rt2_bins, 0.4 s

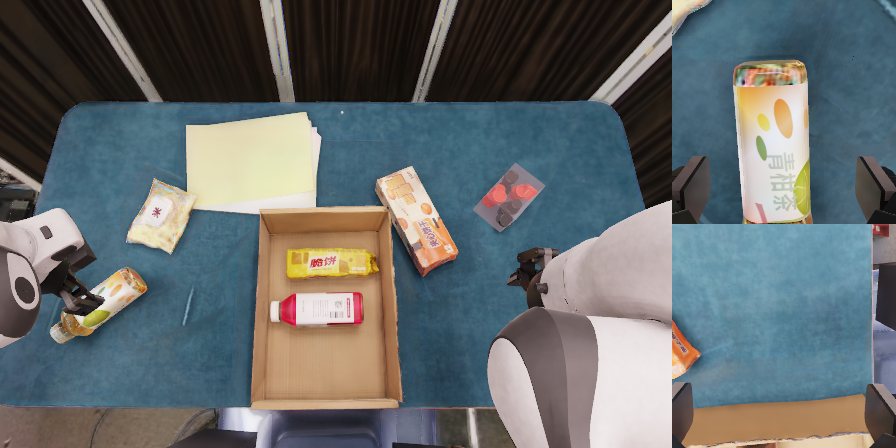R 330 -253 311, -2 -1 -100, -100 0 2, 85. L 355 436 153, 0 -1 -100, -74 -67 0, 71. Camera 248 -4 876, 33 1 -94, 7 -100 1

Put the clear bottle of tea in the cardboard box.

0 128 128 128 128 128 128 0 128 133 128 130 131 129 43
